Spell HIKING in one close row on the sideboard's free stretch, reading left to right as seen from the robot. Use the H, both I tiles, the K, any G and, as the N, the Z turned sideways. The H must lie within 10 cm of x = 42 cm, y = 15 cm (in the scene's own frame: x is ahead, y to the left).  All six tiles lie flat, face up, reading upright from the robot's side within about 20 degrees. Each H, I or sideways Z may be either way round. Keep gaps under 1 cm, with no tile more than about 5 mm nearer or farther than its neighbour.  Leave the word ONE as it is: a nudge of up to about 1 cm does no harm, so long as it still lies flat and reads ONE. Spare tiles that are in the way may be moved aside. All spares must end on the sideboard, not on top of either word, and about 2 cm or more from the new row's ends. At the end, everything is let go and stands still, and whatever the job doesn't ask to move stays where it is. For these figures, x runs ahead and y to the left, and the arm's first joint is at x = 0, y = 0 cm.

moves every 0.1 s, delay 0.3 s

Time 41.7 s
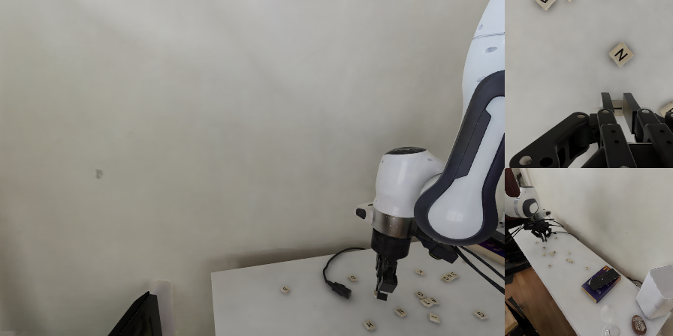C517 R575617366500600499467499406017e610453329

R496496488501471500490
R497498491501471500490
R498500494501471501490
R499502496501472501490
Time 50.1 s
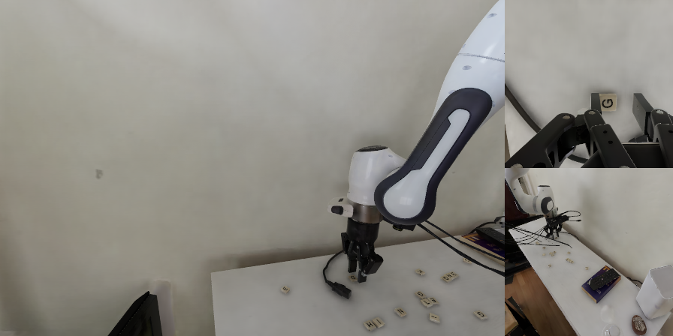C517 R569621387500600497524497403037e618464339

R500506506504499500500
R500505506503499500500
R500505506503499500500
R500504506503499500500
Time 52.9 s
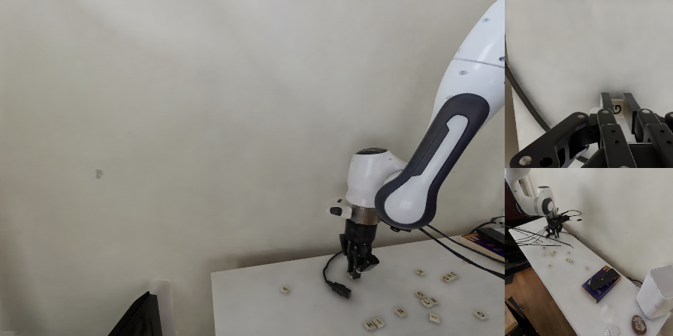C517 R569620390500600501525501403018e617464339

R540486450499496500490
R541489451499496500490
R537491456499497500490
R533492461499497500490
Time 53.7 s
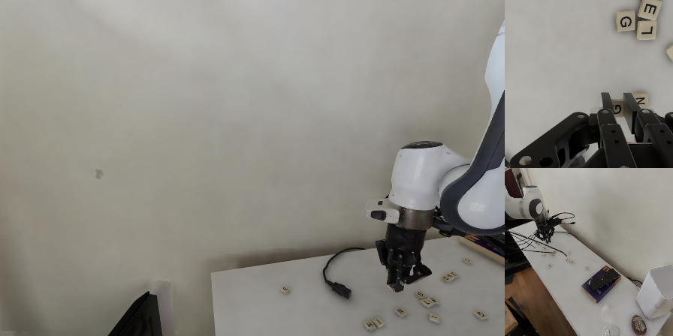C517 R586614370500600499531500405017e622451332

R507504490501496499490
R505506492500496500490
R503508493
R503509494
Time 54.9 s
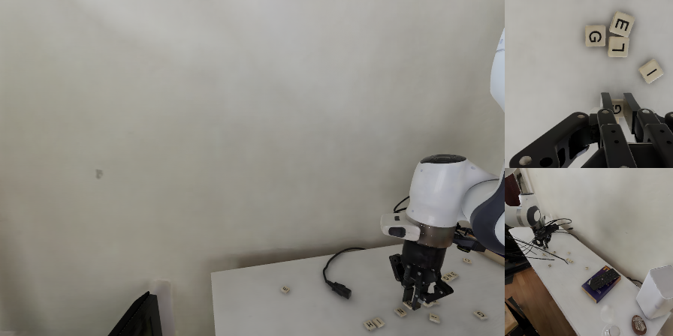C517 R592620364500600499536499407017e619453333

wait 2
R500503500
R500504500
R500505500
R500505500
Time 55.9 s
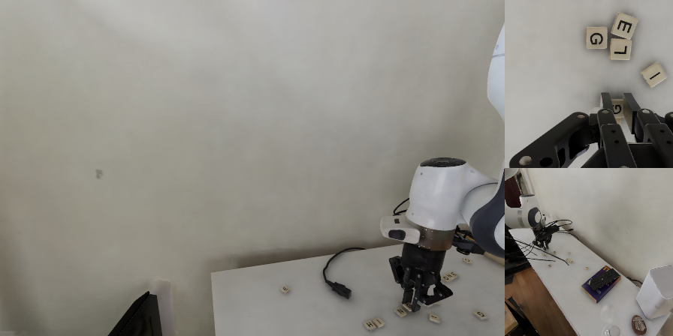C517 R592622364500600499537500407017e618455334

hold
hold
hold
hold
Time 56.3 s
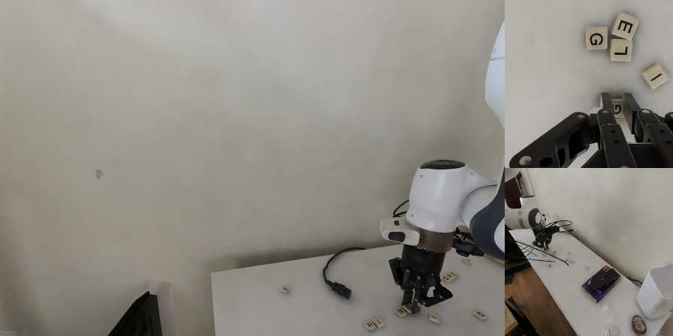C517 R592623364500600499537499407017e618456334

hold
R500499500500499500520
R500499500500499500520
R500498500500499500520
R500497500500500500511
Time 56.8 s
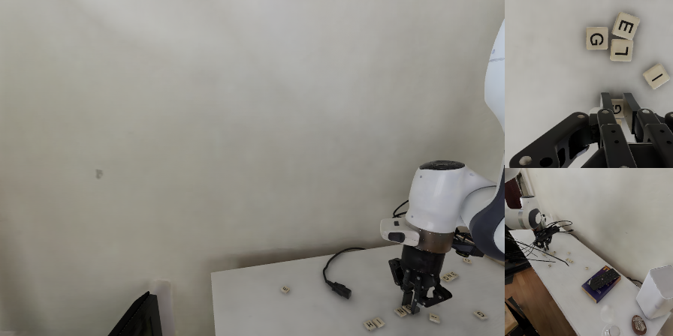C517 R592623364500600499537500407017e617456334

R500489501500504500500
R500480501500509500500
R506474507500516500500
R511469512500522499500
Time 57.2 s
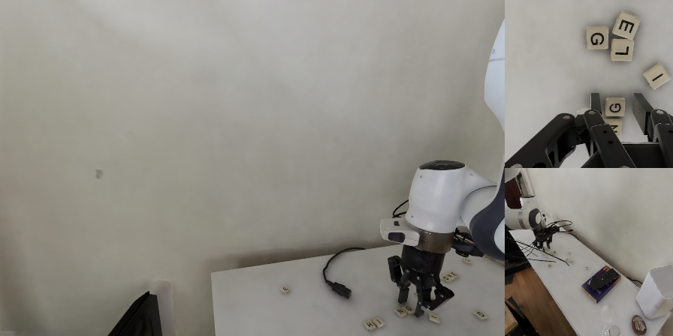C517 R592623364500600499537500407037e618456334

R519472515499526499500
R524477517498528499500
R526483517498528499500
R526488517497529499500
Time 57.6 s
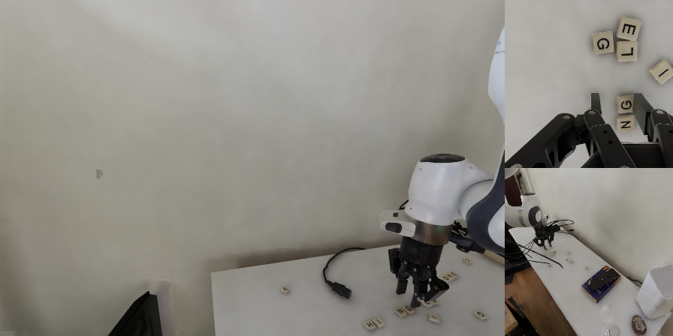C517 R592619368499600502523502403037e620454333

R524492519497529499500
R522493521497529499500
R520494522497528500500
R520495522497528500500
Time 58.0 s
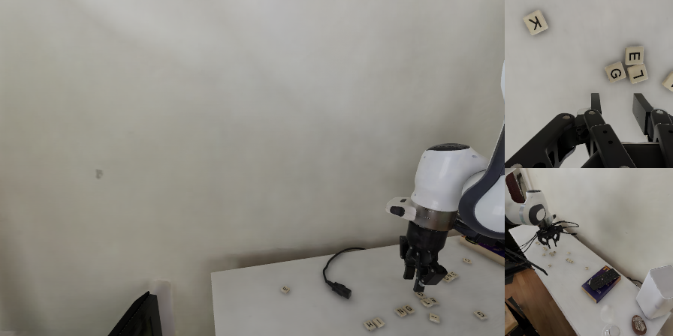C517 R600616376499600503496503400037e625451333

R520497522497528500500
R520499522496529500500
R517501521496529501500
R516503520496529501500
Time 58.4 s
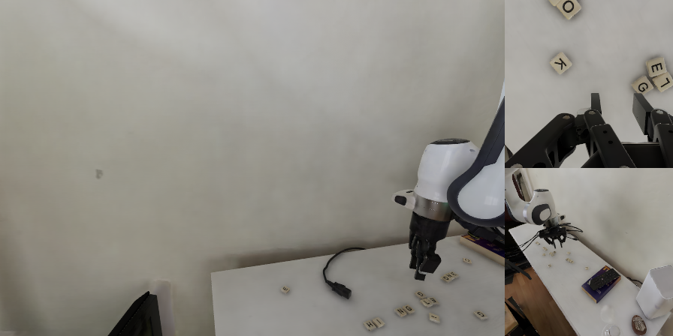C517 R607614384500600503468503405037e629451334

R512506516497529502500
R510508513497529502500
R507510508496528501500
R506511505496528501500
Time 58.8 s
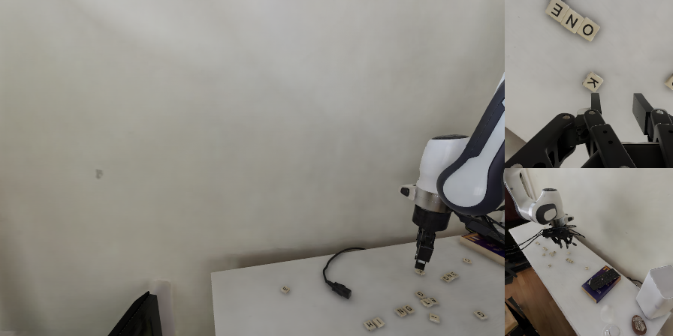C517 R613613391501600503446503416037e631452334

R504511503496529501500
R503511501497529501500
R501511499497525500500
R500511498497521500500
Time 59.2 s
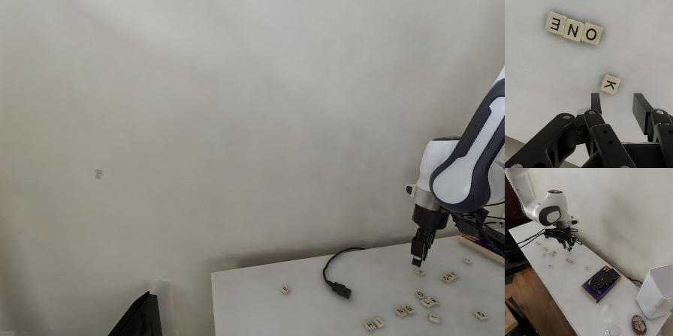C517 R616616396500600503423502437037e632455336

R498511497497514500500
R498511497497509500500
R499508497498505500500
R499506497498503501500
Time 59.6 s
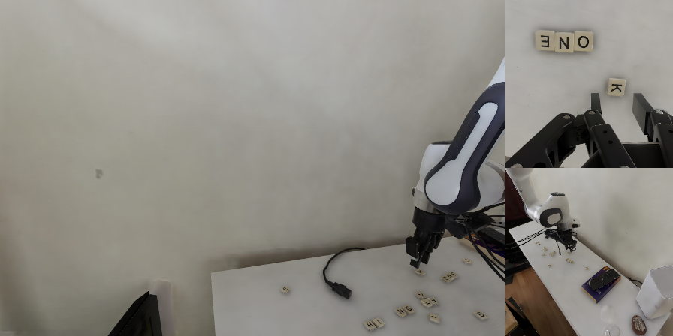C517 R617618397500600502410501456037e630457338

R499504497498502501500
R498502497
R498502497
R498502497
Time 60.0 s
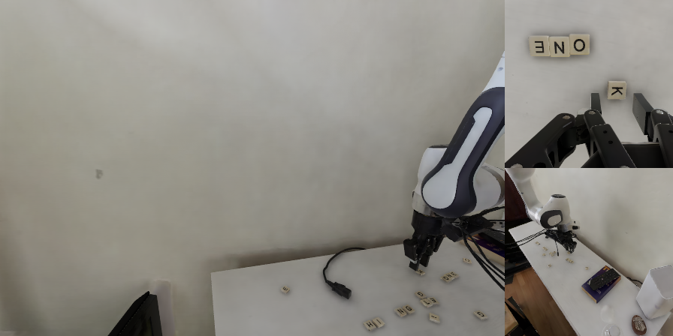C517 R617620397501600502408502460037e629459339

R498503497
R498504497
R498505497
R498505498
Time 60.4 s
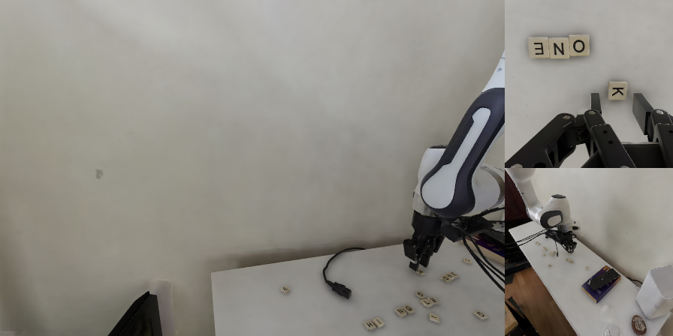C517 R618621397501600502407501462037e629459339

R497504499
R497504499
R497503499
R498503499
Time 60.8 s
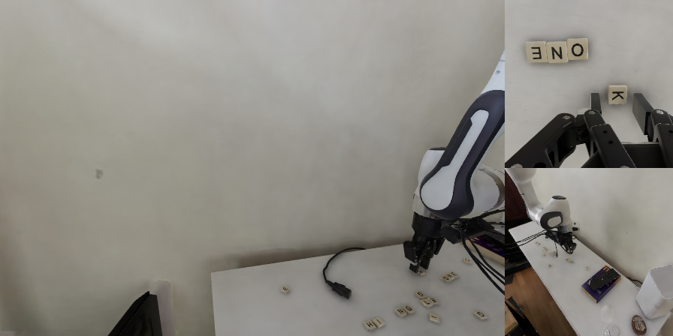C517 R618622396500600501407501463037e629460339

R498502499
R498501500
R498500500
R498500500
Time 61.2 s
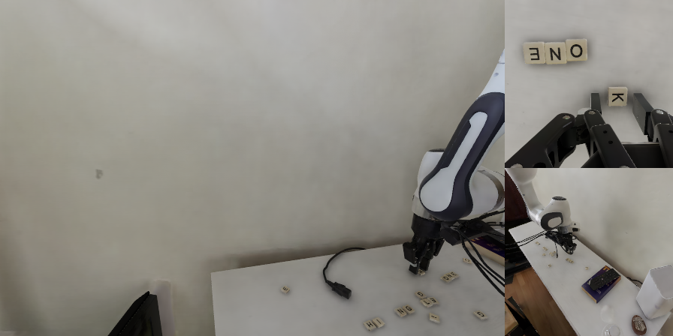C517 R617623396501600501407501463037e629461340

R498500499
R498500499
hold
hold
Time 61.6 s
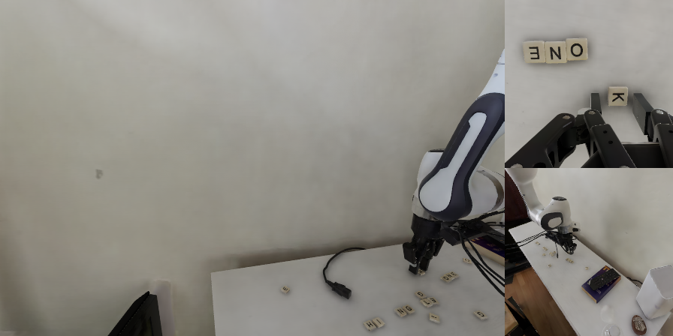C517 R617623396500600501407501462037e629461340

hold
hold
hold
R501500499500500500463
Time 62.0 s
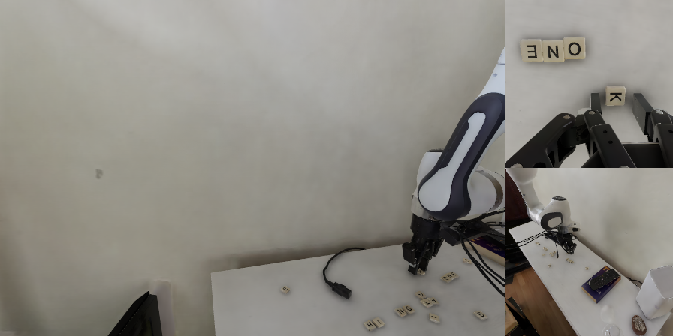C517 R617623396500600501408500461037e629461340

R501500499500500500463
R501500499500500500467
R501499500500500500477
R501499500500500500483
R501499500500500500483
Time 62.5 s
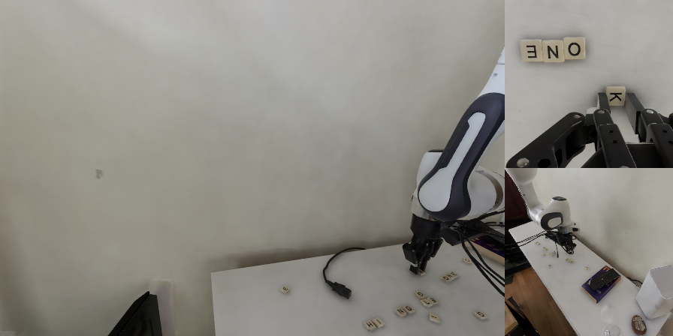C517 R617623396500600501408500461020e629461340

R501499500500500500483
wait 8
R499490499500505500490
R499482499500509500490
R489473490500517500490
R479466479499524500490
R469471467499527499490
R463478460499527499490
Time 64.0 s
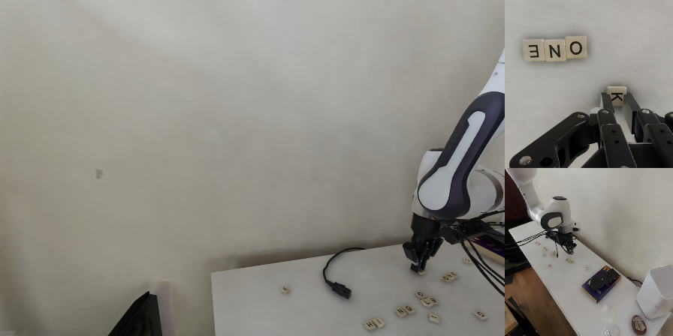C517 R617622397500600501406500465017e628460339

R472486465499522498490
R475491466500522498490
R477493469501524498490
R483494475502521498490
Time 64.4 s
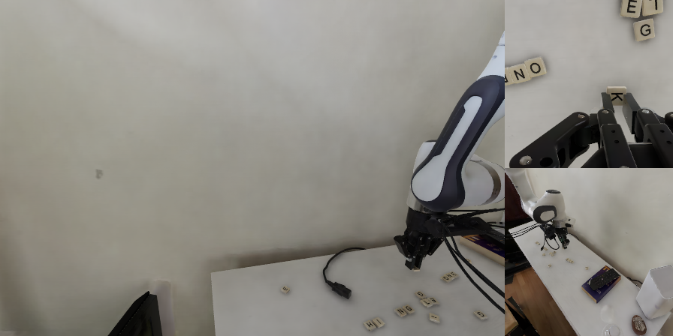C517 R608616390498600500401498487017e623454335

R480494474502521498490
R477494472502523498490
R481493477503520498490
R478493475503522498490
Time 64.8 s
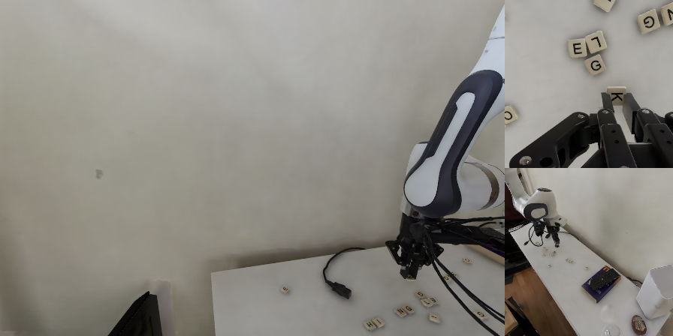C517 R599616381499600498400499506017e616452331

R476493474503523498490
R481493478503520498490
R479493478503522498490
R479493477503525499490
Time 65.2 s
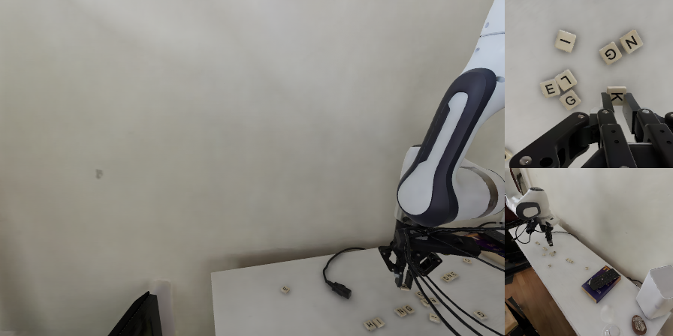C517 R591616373499600498403500524017e609451327

R480494478503529499490
R481495479503530499490
R485497483503530498490
R488498487503531498490
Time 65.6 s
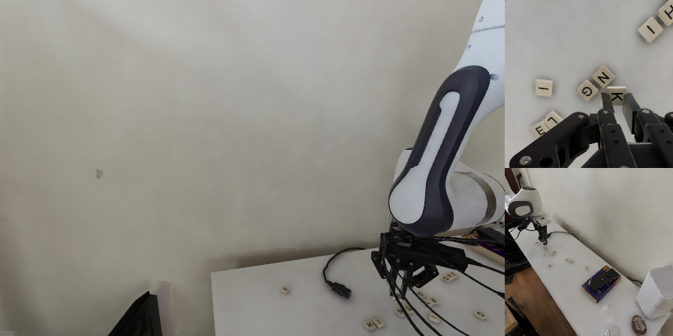C517 R583616366499600498410500544017e603450323

R492500491503531498490
R495502494503531498490
R499505498503531498490
R501507500503531498490
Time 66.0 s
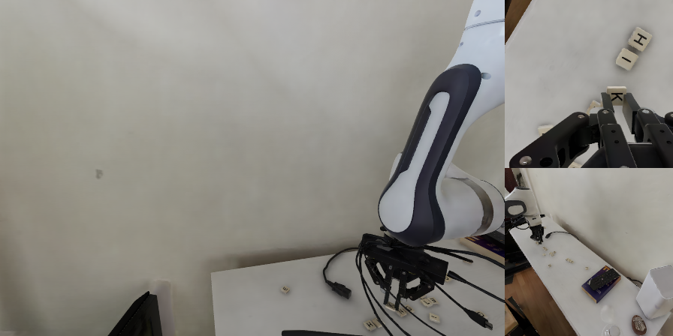C517 R577616359499600498426501567017e597450319

R503510502503527498490
R503512504503523498490
R502513506503516498490
R501514507503510498490
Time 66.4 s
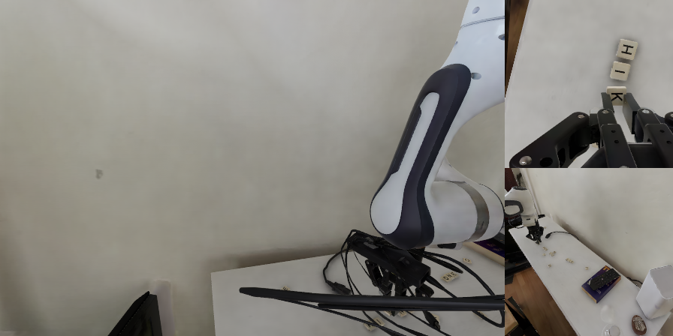C517 R575616357499600497448502585017e594450317

R500511507503506499490
R499509507503505499490
R499506506503504499490
R498505506503504499490
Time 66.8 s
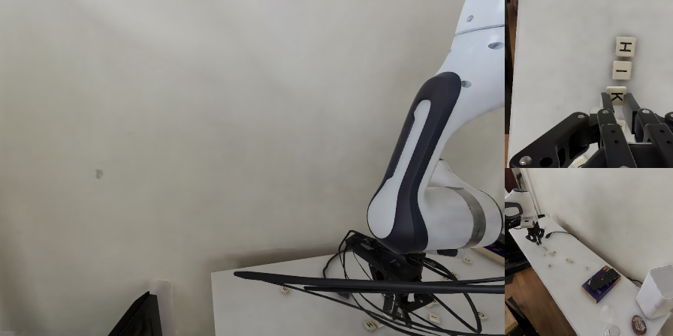C517 R576619356500600497459502591017e593452317

R498504506503503499490
R499504506503503499490
R499504504502503499490
R500503503
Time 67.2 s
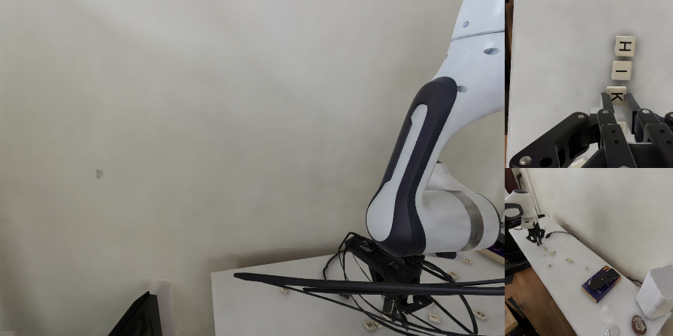C517 R576620357500600498460502592017e592453318

R500504502
R501504502
R502504502
R503504502
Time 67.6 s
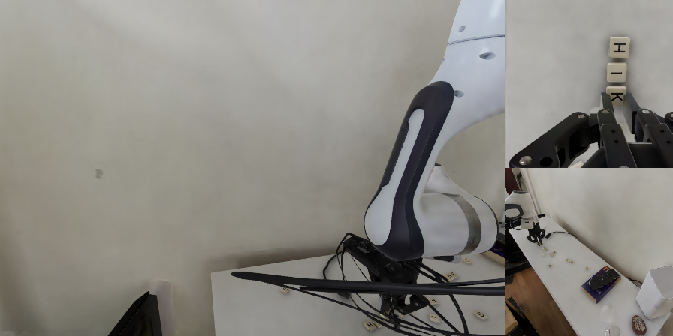C517 R575621357500600499463501593017e591454318

R502503501
R502503501
R501502501
R501502501
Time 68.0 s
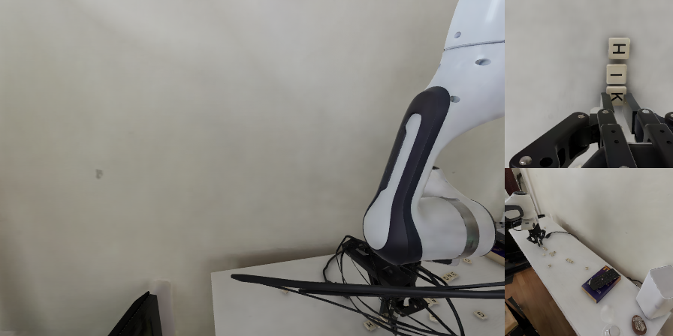C517 R575622358501600500463500593017e590456318

hold
hold
hold
hold
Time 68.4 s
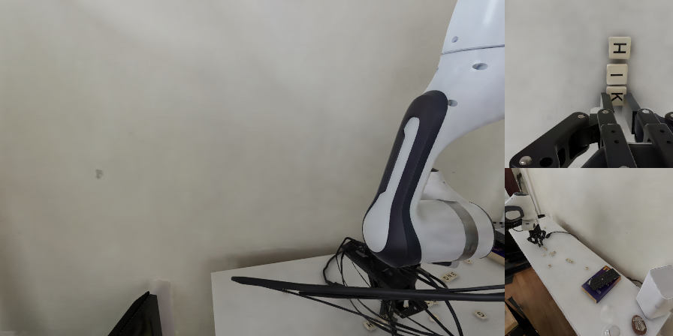C517 R575623358501600500463500593017e590457318

R501499500500499501520
R501499500500499501520
R501498500500499501520
R501497499500499500511
R501487498500496500500
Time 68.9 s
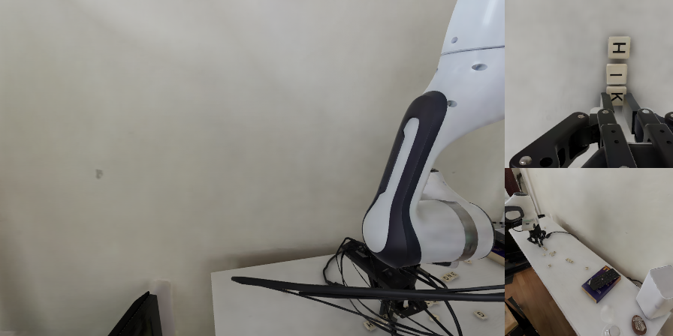C517 R575623358501600500464500593022e590457319

R501478498500493500500
R515472498500489500500
R530468496499485500500
R534470495499486500500
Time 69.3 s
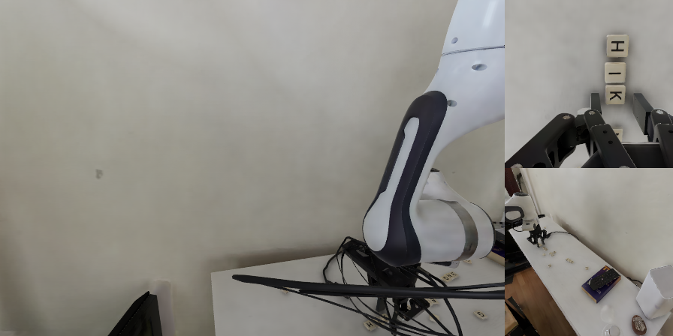C517 R575623359501600500463500593037e591456319

R543476495499485500500
R545482494499483500500
R543487493499481500500
R539491492499480500500
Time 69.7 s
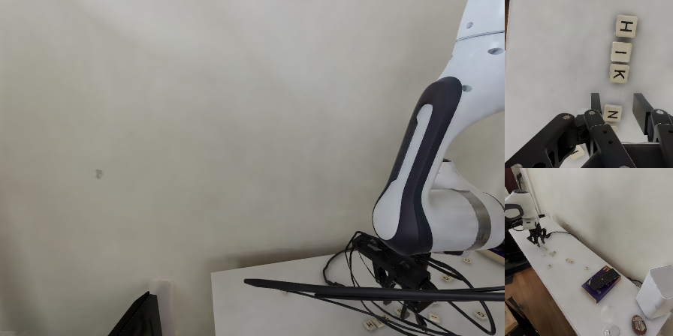C517 R581618359500600501454499589037e595452319

R531493492499480500500
R524495493500480501500
R517497493500480501500
R513499494500480501500
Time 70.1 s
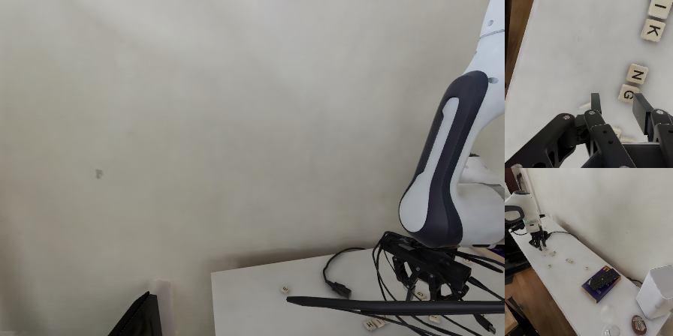C517 R594617359501600500440500580037e604450323

R510501494500479500500
R508503495500479500500
R505506495500482500500
R504508495499484500500
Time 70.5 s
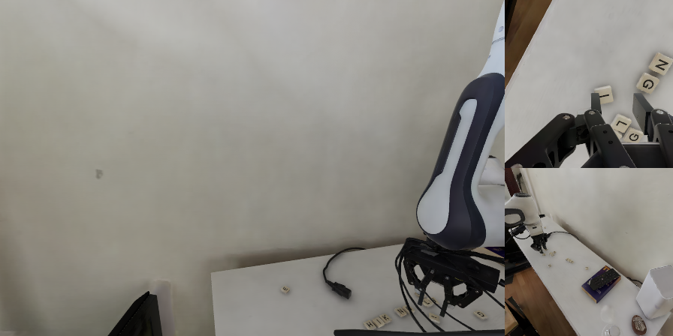C517 R600617359500600500427500568037e610450326

R503509495499489500500
R502510496499493500500
R500508498500496500500
R499506499500497500500
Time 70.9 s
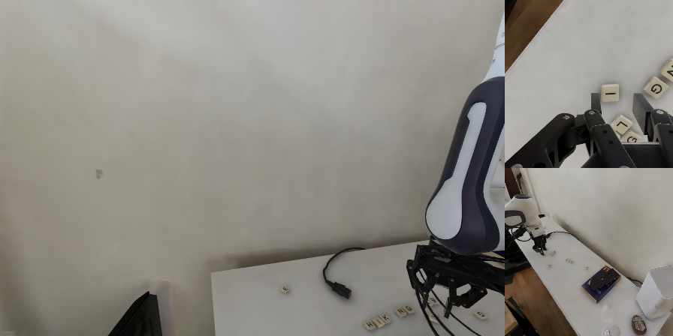C517 R601619358500600500417500556037e611451328

R499504500500497500500
R499502500500497500500
R499502500500497500500
hold
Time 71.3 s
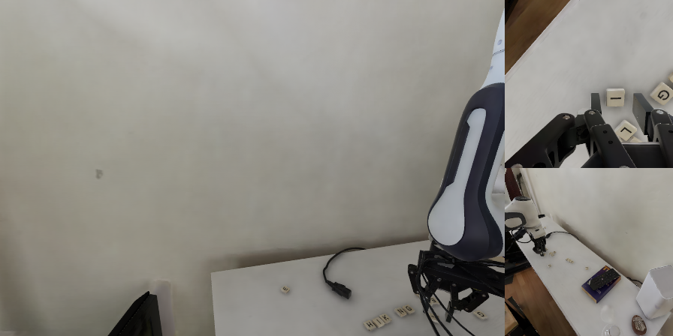C517 R602621357500600500416500554037e611452329

R500503500
R501504500
R502505501
R502505501
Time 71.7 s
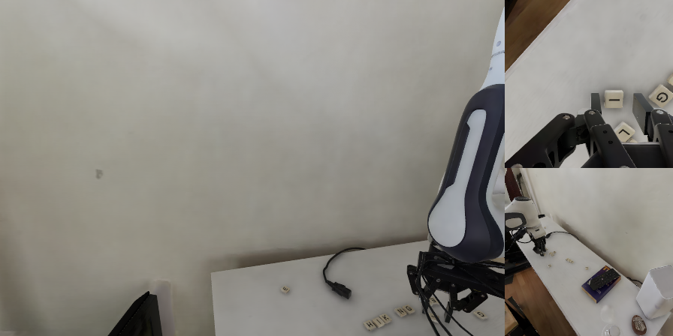C517 R601621357500600500415500552037e611453329

R502505501
R501504501
R501504500
R501503500
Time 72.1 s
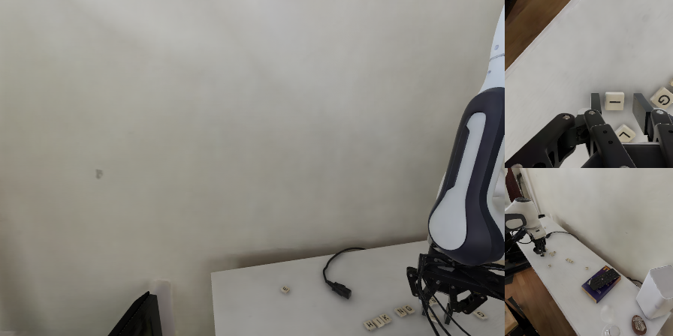C517 R601622357500600500414500552037e611453330

R501502500
hold
hold
hold
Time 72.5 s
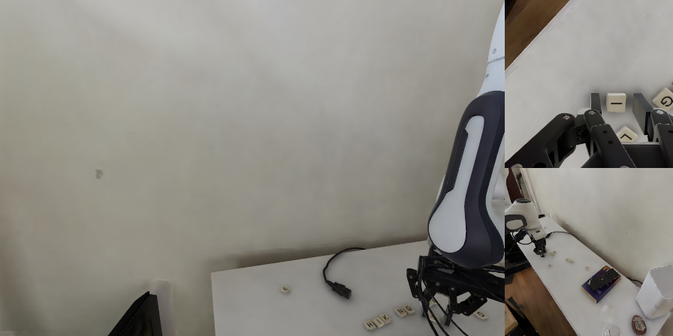C517 R601623357500600500414500552037e611454331

hold
hold
hold
R499500500500500500463
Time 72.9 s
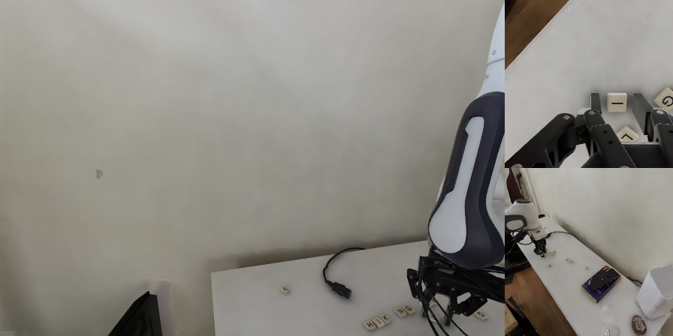C517 R602623357500600500414500552037e611455331

R499500500500500500463
R499500500500500500466
R499500500500500500477
R499500500500500500483
R500500500500500500483
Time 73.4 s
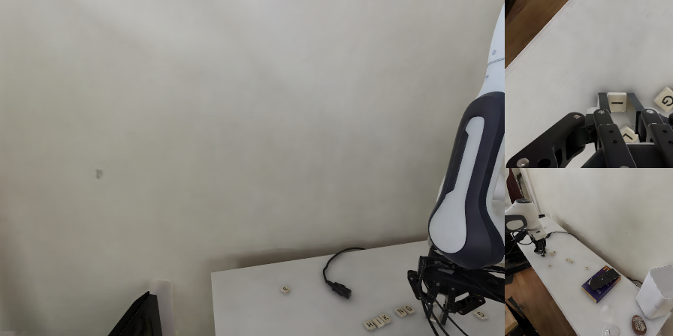C517 R602623358500600500414500551020e611455331

R500500500500500500483
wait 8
R500491500500503500490
R499483500500506500490
R486474501500511500490
R474466501500515500490
R463468499499518500490
R457474498498519500490
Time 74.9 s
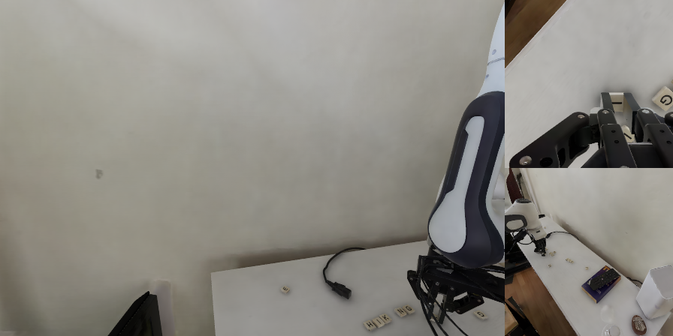C517 R601623358500600501415500553017e610454330

R460483498498520500490
R466490499498520499490
R475496499498521499490
R481499500498521499490
